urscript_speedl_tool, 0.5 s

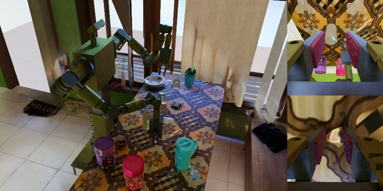R 89 1328 1346, 0 100 0, -97 0 24, 24. L 145 988 1748, -18 86 -47, 94 0 -35, 31. Camera 1345, 0 56 83, 100 0 0

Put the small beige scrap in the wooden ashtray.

speedl(in_tool([0.003, -0.027, -0.052, 0.09, -0.02, 0.20]), a=5) # right
rq_move(193) # right
speedl(in_tool([0.000, 0.000, 0.000, 0.00, 0.00, 0.00]), a=5) # left
rq_move(157) # left
